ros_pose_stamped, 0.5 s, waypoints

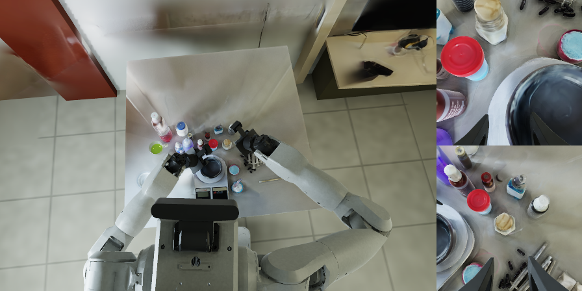R 507 -135 172, 38 39 -83, 73 -68 1, 32. L 452 16 67, 30 -54 -79, -87 -49 0, 39. Camera 80 -46 1426, 31 0 -95, 2 -100 0
right_pose: {position: {x: 0.5071, y: -0.1349, z: 0.1722}, orientation: {x: -0.878, y: -0.382, z: -0.266, w: 0.109}}
right_gripper: {position: 0.0324}
left_pose: {position: {x: 0.4515, y: 0.0158, z: 0.0672}, orientation: {x: 0.815, y: -0.480, z: 0.280, w: 0.165}}
left_gripper: {position: 0.0388}

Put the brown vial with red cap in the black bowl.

right_pose: {position: {x: 0.5204, y: -0.0857, z: 0.1591}, orientation: {x: -0.896, y: -0.371, z: -0.227, w: 0.092}}
right_gripper: {position: 0.0372}
left_pose: {position: {x: 0.4534, y: 0.0250, z: 0.1273}, orientation: {x: 0.813, y: -0.481, z: 0.286, w: 0.160}}
left_gripper: {position: 0.0392}
